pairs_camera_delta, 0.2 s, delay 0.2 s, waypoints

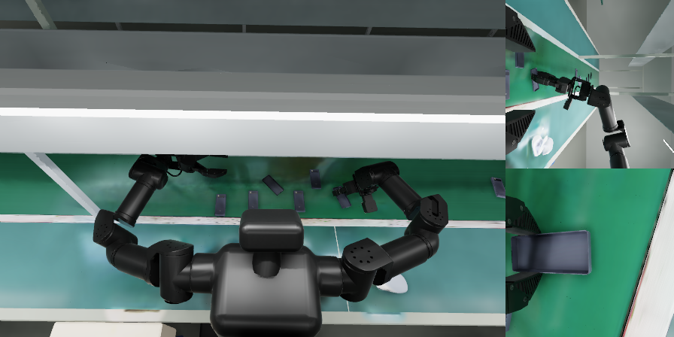R 427 116 1375, -12 25 96, -96 23 -18, 47. L -104 -20 1117, 99 8 11, 0 83 -55, 72. Camera 1219, 1 -56 -83

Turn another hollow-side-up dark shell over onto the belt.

R: position x=-2 y=-3 z=-8 rotation rx=+0.3 ry=+0.0 rz=-0.1 grip=-17 | L: position x=-1 y=+0 z=+0 rotation rx=+0.0 ry=+0.5 rz=-0.3 grip=+1
